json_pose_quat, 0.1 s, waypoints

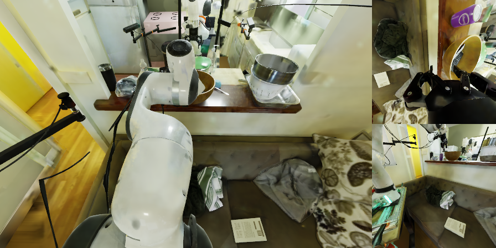R 720 306 501, 42 20 -88, 77 44 47, 65. Camera 225 -2 967, 56 35 -75, 53 -85 0
{"arm": {"position": [0.720, 0.306, 0.501], "rotation": [0.135, 0.490, 0.838, 0.199], "gripper": 0.065}}

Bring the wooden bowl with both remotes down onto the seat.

{"arm": {"position": [0.746, 0.315, 0.503], "rotation": [0.133, 0.518, 0.822, 0.196], "gripper": 0.061}}
